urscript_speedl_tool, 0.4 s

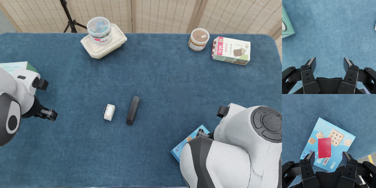R 237 676 79, 2 100 0, 91 -1 -41, 58. L -329 675 178, 0 100 0, 97 0 -24, 58. Camera 827, 1 93 36, 100 -1 0

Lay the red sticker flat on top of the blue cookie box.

speedl(in_tool([0.000, 0.000, 0.003, -0.01, 0.00, 0.01]), a=5) # right
rq_move(81) # right
speedl(in_tool([0.000, 0.000, 0.000, 0.00, 0.00, 0.00]), a=5) # left
rq_move(82) # left
